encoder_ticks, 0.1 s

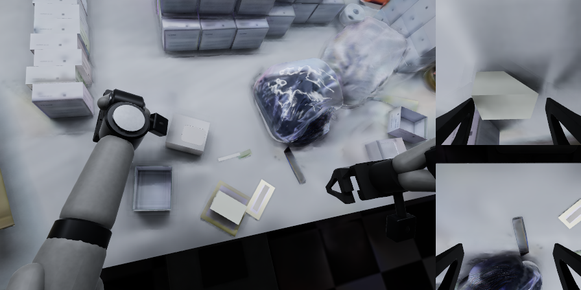R joints -4 73 -7 -141 -24 -51 -91, 301 -179 139, -1 1 -100, 0 100 1, 89. L joints -34 36 -39 -76 -58 10 -79, 535 315 27, 6 34 -94, -97 23 2, 70. Camera 295 210 608, 27 -24 -93, -18 -96 19
2006,2878,1963,438,1771,1465,1007,89,1660,2452,1601,1182,1387,2165,1151,70

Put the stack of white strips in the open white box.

2012,2878,1965,436,1767,1465,1010,89,1659,2443,1603,1193,1387,2164,1163,70
